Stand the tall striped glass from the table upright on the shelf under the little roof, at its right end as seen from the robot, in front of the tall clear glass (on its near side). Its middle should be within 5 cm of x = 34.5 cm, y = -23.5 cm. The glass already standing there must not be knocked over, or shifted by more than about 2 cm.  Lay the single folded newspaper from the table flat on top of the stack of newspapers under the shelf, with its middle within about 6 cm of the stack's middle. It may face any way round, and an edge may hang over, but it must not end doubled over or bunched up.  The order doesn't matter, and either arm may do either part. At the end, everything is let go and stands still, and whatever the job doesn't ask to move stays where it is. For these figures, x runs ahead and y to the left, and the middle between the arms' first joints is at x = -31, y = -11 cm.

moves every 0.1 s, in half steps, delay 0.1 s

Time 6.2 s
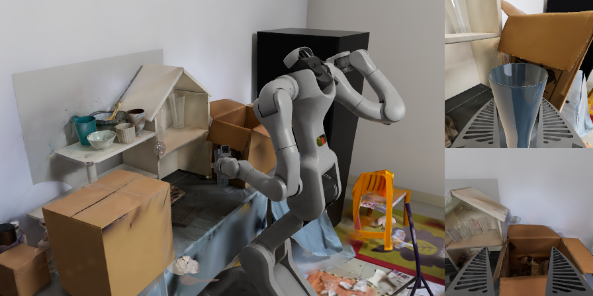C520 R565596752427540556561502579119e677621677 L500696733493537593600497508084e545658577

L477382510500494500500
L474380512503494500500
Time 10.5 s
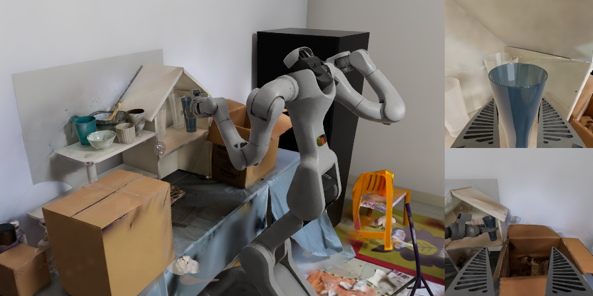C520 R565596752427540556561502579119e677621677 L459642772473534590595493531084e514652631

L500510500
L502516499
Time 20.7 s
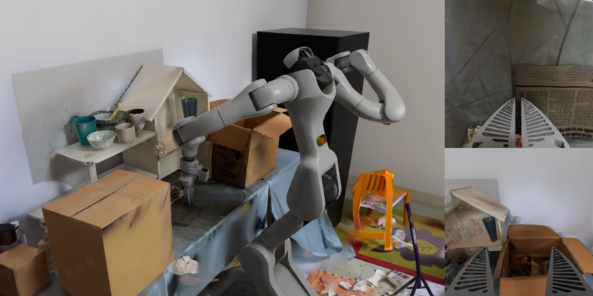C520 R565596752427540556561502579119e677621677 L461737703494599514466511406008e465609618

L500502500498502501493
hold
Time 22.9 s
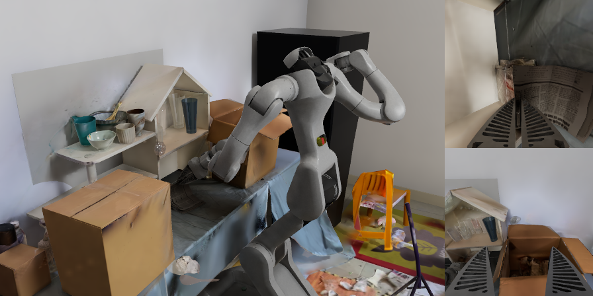C520 R565596752427540556561502579119e677621677 L448715716431565531555575465008e494646617

L440518550506498505493e548524517
L434516555506504508493e538516517
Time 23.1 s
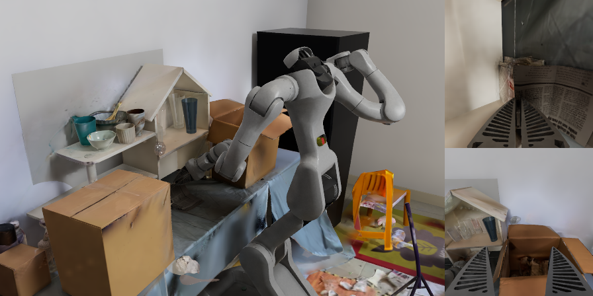C520 R565596752427540556561502579119e677621677 L441716720428563530556578471008e499649620

L445526556503504508493
L440522557503504508493
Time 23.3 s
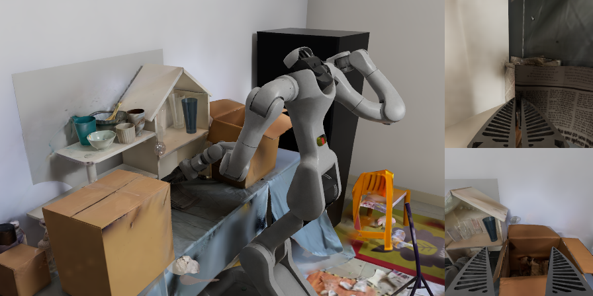C520 R565596752427540556561502579119e677621677 L434718725426560531553580472008e502650622

L429508561506504508493
L426508561506502508493
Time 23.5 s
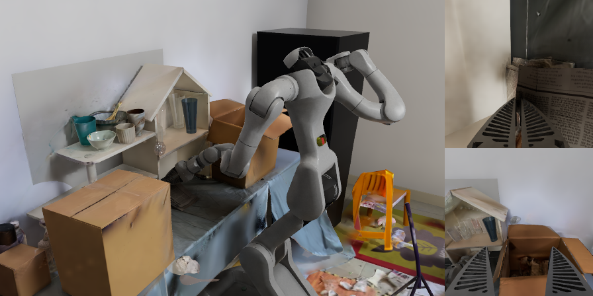C520 R565596752427540556561502579119e677621677 L427721730425558532551581472008e502649626

L427506563506502508493
L437504560505504506493
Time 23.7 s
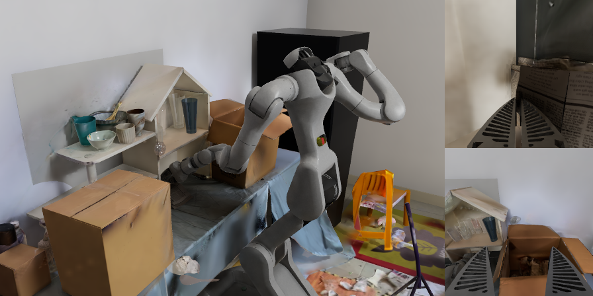C520 R565596752427540556561502579119e677621677 L419722734424555533549583474008e501646632

L446500551505504506493
L460496540504502505493
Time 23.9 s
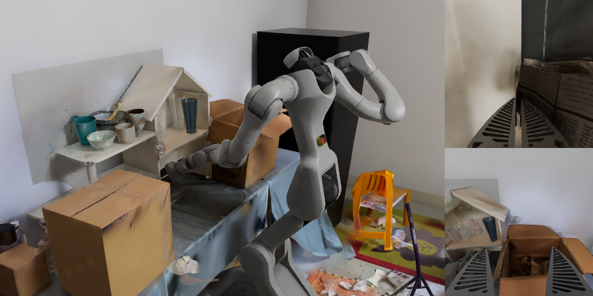C520 R565596752427540556561502579119e677621677 L413724739423554535547584475008e500642638

L472494533502502503493
L485492524
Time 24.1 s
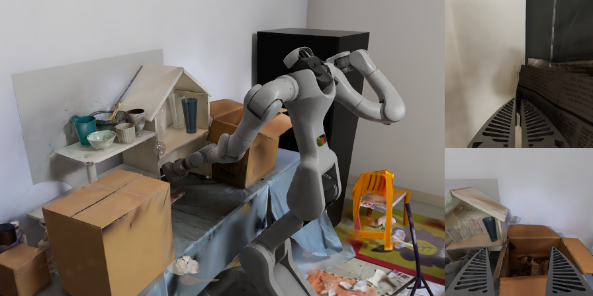C520 R565596752427540556561502579119e677621677 L410724741422552535546585475008e499638643

L494490515
L499492508
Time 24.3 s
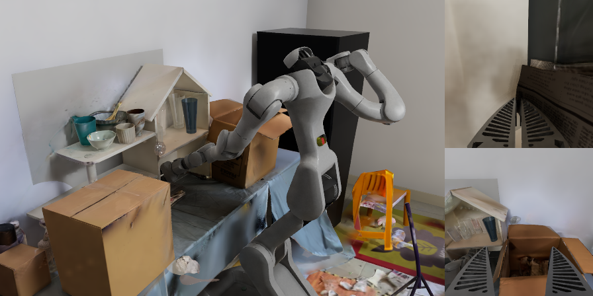C520 R565596752427540556561502579119e677621677 L408724743422552535546585475008e499636646

L500494507
L500494507
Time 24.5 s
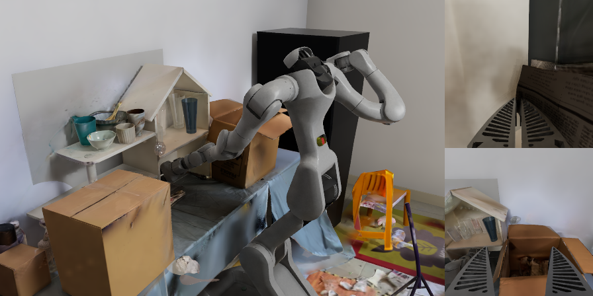C520 R565596752427540556561502579119e677621677 L408724743422552535546585475008e499636646

L500496507
L499496506
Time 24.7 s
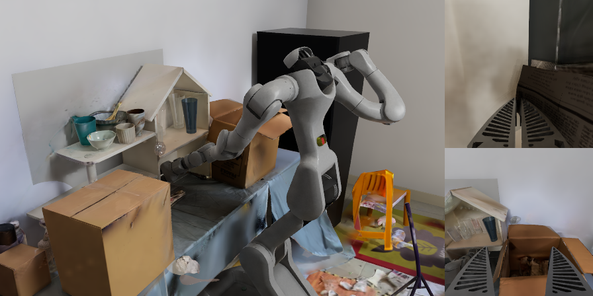C520 R565596752427540556561502579119e677621677 L408724743422552536546585475008e499636646

L500498503
hold
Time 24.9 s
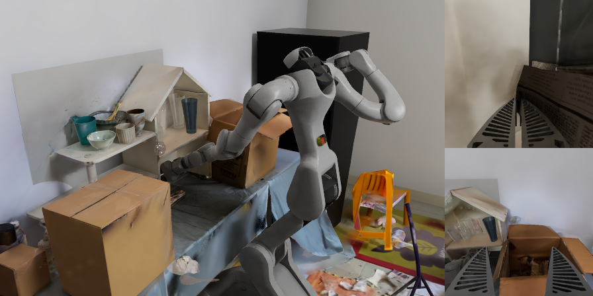C520 R565596752427540556561502579119e677621677 L409723744422552536545586475008e499636646

hold
hold
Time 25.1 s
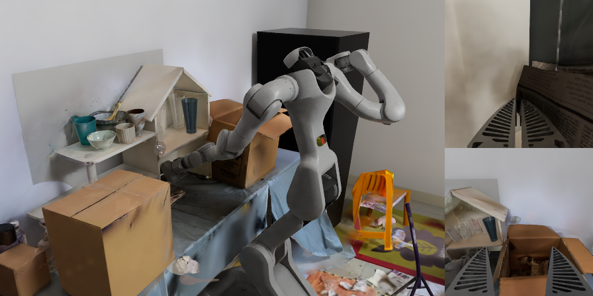C520 R565596752427540556561502579119e677621677 L409723744422552536545586475008e499636646

L498498501501500502519
L498498501501500502519
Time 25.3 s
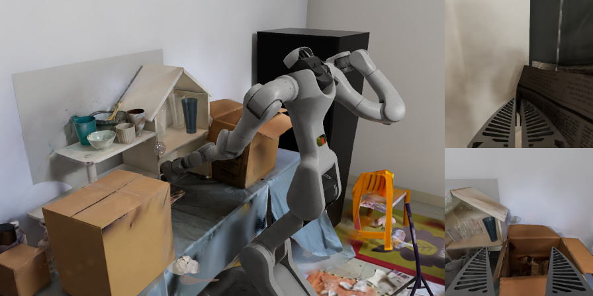C520 R565596752427540556561502579119e677621677 L408723744422551536545586475008e499636646

L502502499500500500516
hold
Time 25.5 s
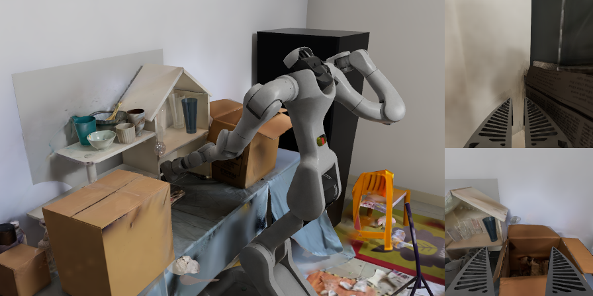C520 R565596752427540556561502579119e677621677 L408723744422551536545586476023e499636646

hold
L500504497
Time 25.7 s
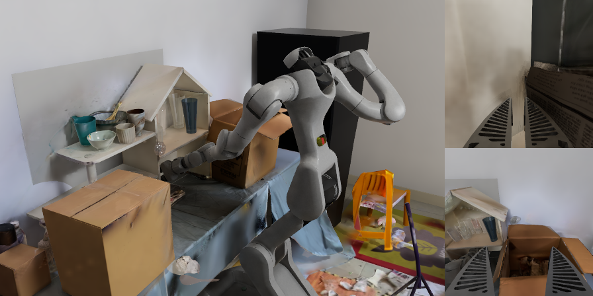C520 R565596752427540556561502579119e677621677 L408723744422551537545586476024e499636646

L500504497
L520476477
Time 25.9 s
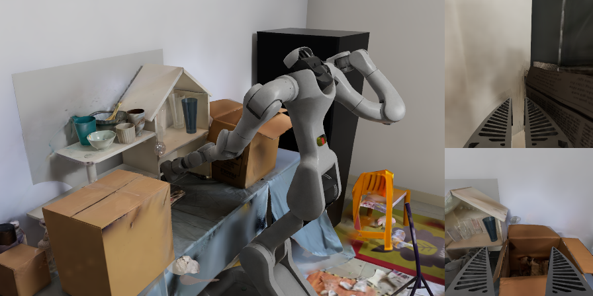C520 R565596752427540556561502579119e677621677 L408723744422551536545586476024e499636645

L542448459
L556444435498498501505e504566389
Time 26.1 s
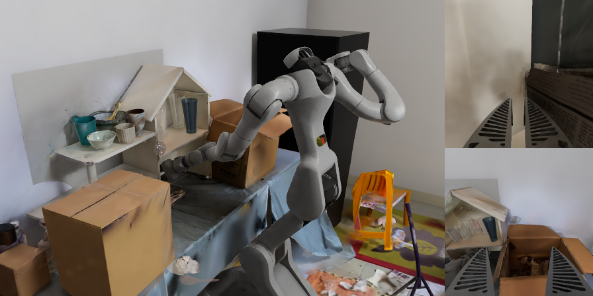C520 R565596752427540556561502579119e677621677 L411720743422551537545586476024e499639641

L562456426498498501505
L565466431500498500510
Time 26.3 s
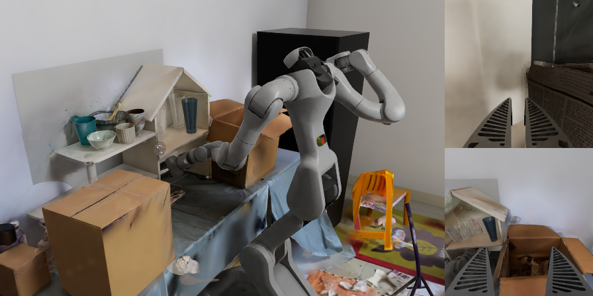C520 R565596752427540556561502579119e677621677 L417714738422551537545586475027e500645631

L565470431500498500509
L568472434500498500512
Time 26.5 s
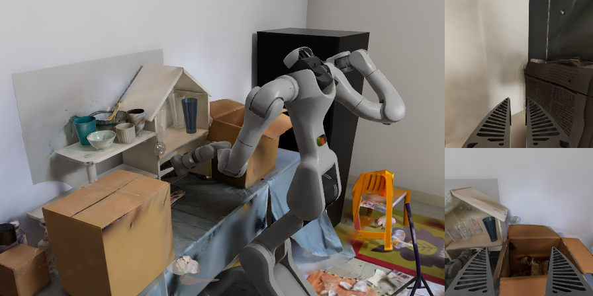C520 R565596752427540556561502579119e677621677 L424710732422551537545586475033e500649623

L569472435500498500508
L560476443500498500511e532526446
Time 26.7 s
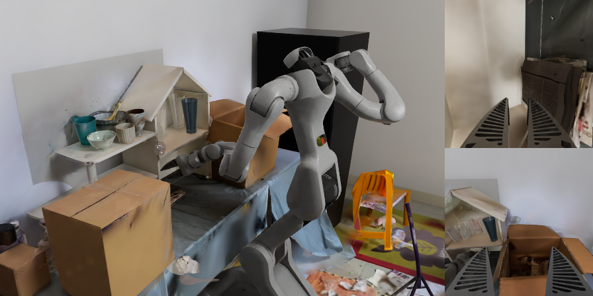C520 R565596752427540556561502579119e677621677 L431707726422551536545586475040e502651617

L548480451500498500508e543528450
L545494466499500498505
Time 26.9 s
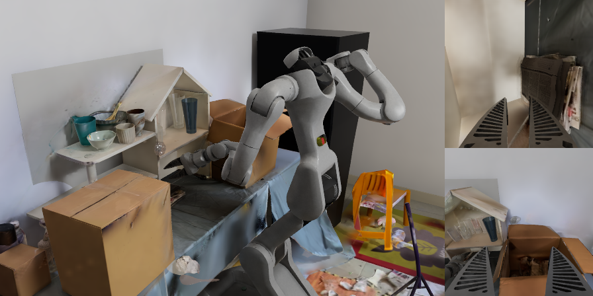C520 R565596752427540556561502579119e677621677 L436704720421550536544586476046e504653613

L537496480
L515496486e521510482
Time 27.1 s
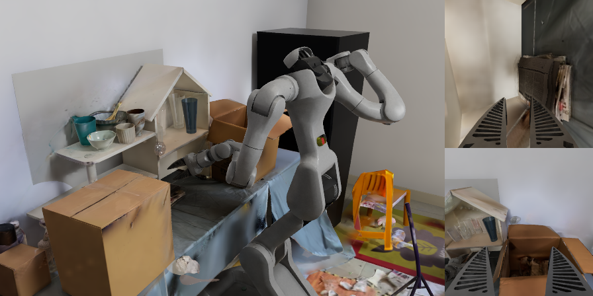C520 R565596752427540556561502579119e677621677 L440703718422551536545586475048e507655610

L504498492e519510488
L508502501
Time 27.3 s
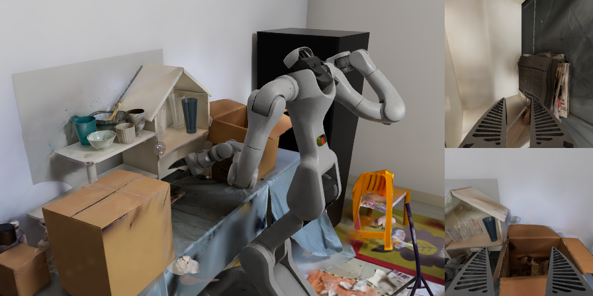C520 R565596752427540556561502579119e677621677 L441703716421551535545586476048e509656609

L504500502
L501496502
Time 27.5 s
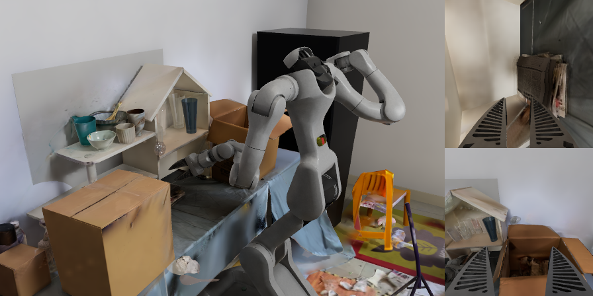C520 R565596752427540556561502579119e677621677 L441703716422551535545586475048e510656608

L500496503
hold
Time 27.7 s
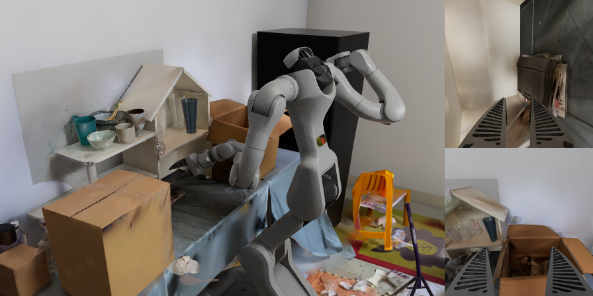C520 R565596752427540556561502579119e677621677 L442703716422551535545586476048e510656608

hold
hold
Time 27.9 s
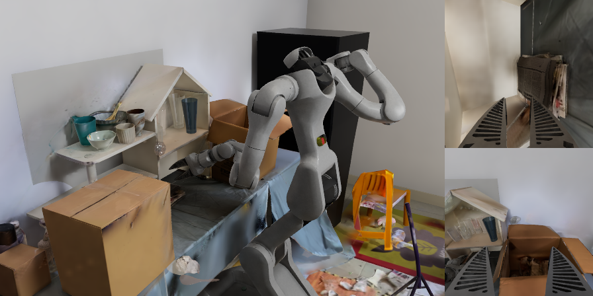C520 R565596752427540556561502579119e677621677 L442703716422551536545586476048e510656608

hold
hold
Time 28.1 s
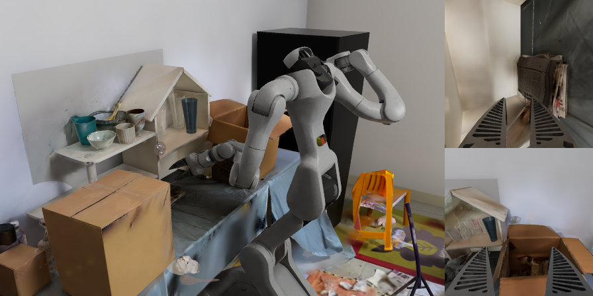C520 R565596752427540556561502579119e677621677 L442703716422551536545586476048e510656608

hold
hold
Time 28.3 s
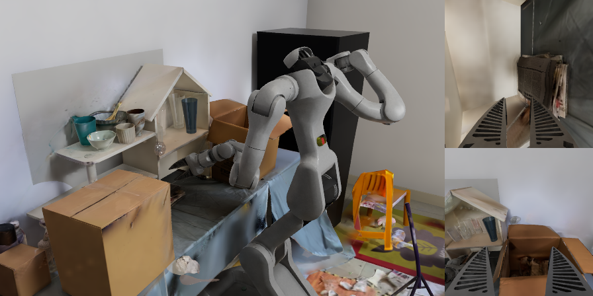C520 R565596752427540556561502579119e677621677 L442703716422551536545586476048e510656608

hold
hold
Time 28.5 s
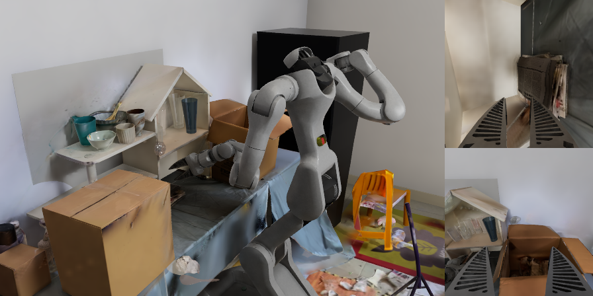C520 R565596752427540556561502579119e677621677 L442703716422551536545586476048e510656608

hold
hold
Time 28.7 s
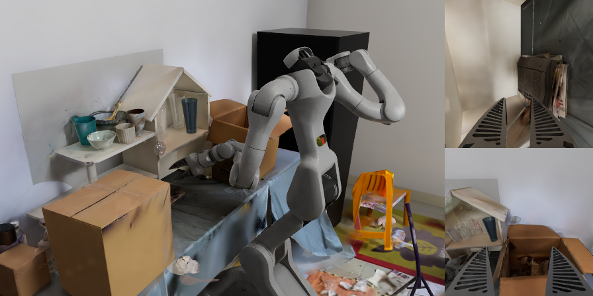C520 R565596752427540556561502579119e677621677 L442703716422551536545586476048e510656608

hold
hold
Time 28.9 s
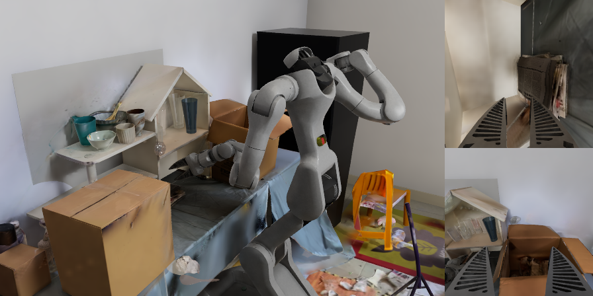C520 R565596752427540556561502579119e677621677 L442703716422551536545586476048e510656608

done
